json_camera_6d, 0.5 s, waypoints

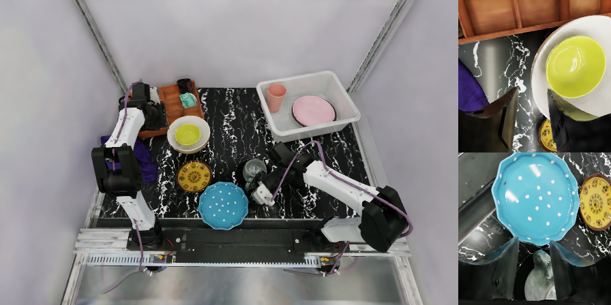R 81 145 894, -73 57 38, -63 -77 -4, 36. L -274 -109 1033, 11 -3 99, 98 -18 -12, 32. Camera 975, -1 -51 -86
{"right": {"position": [0.081, 0.145, 0.894], "rotation": [-0.269, 0.272, -0.924, -0.634, -0.772, -0.043], "gripper": 0.036}, "left": {"position": [-0.274, -0.109, 1.033], "rotation": [-0.185, -0.983, -0.008, 0.976, -0.182, -0.115], "gripper": 0.032}}

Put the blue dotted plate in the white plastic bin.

{"right": {"position": [0.070, 0.226, 0.900], "rotation": [-0.158, 0.338, -0.928, -0.795, -0.601, -0.084], "gripper": 0.037}, "left": {"position": [-0.273, -0.110, 1.033], "rotation": [-0.183, -0.983, -0.009, 0.977, -0.181, -0.116], "gripper": 0.032}}
